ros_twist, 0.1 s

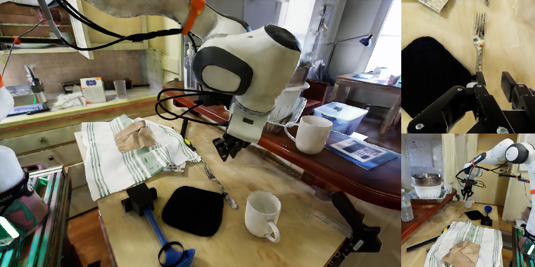R 582 -191 163, 5 39 -92, 100 1 6, 28. Camera 291 -580 483, 40 79 -47, 90 -44 3

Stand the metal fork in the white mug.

twist: {linear: {x: 0.009, y: 0.005, z: -0.114}, angular: {x: 0.00, y: 0.09, z: 0.00}}
gripper: {position: 0.027}
